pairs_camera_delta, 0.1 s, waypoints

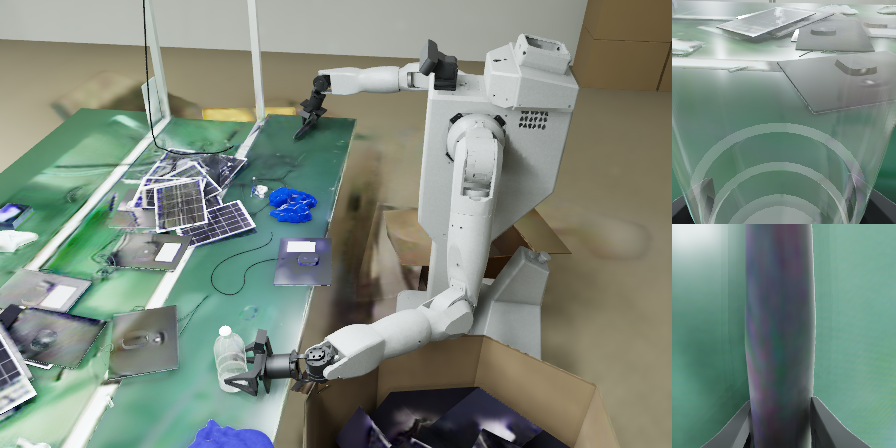R -122 -428 2541, -33 73 60, -87 -48 11, 29. L -244 341 1391, -99 9 12, 5 -57 82, 68. Camera 1114, 0 -83 -56

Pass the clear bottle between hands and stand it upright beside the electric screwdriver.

R: position x=+0 y=+0 z=+0 rotation rx=+0.5 ry=+0.5 rz=-0.2 grip=+7 | L: position x=+0 y=-8 z=-3 rotation rx=+0.2 ry=+0.2 rz=-0.3 grip=-40
